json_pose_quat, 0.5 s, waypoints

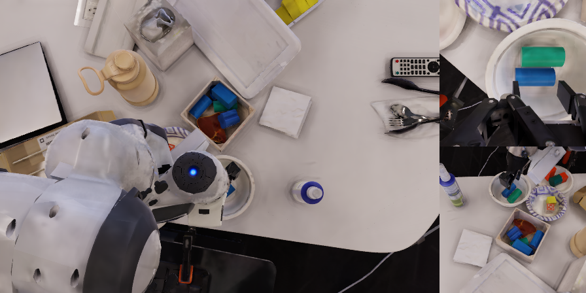R 322 -150 79, -8 -11 -99, 78 -62 1, 49. Camera 338 -153 1177, 8 1 -100, 17 -98 0
{"arm": {"position": [0.322, -0.150, 0.079], "rotation": [0.034, 0.898, 0.434, -0.061], "gripper": 0.049}}

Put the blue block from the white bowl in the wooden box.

{"arm": {"position": [0.324, -0.154, 0.071], "rotation": [0.036, 0.899, 0.431, -0.064]}}
